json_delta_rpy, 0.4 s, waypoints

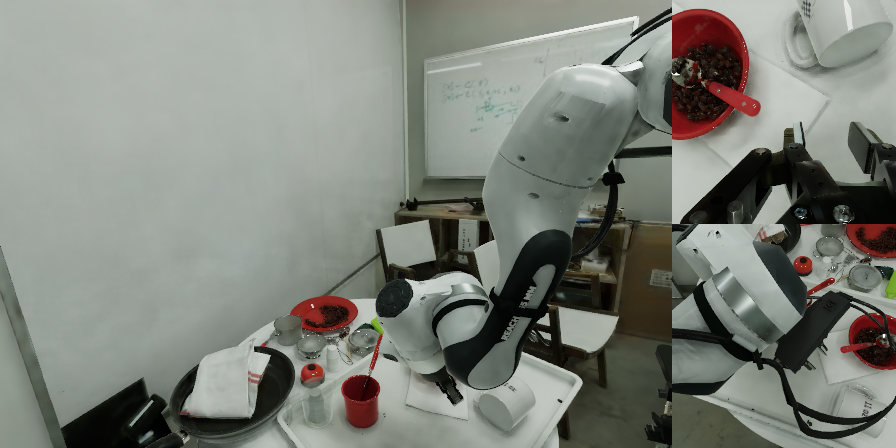R 549 -52 112, -14 -51 -85, -73 63 -26, 36. Camera 396 561 647, 55 -80 -24, -83 -55 -6

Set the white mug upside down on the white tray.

{"arm": {"position": {"x": -89.1, "y": -49.5, "z": -19.4}, "rotation": {"roll": -8.4, "pitch": 15.5, "yaw": 13.0}, "grip": 0.44}}
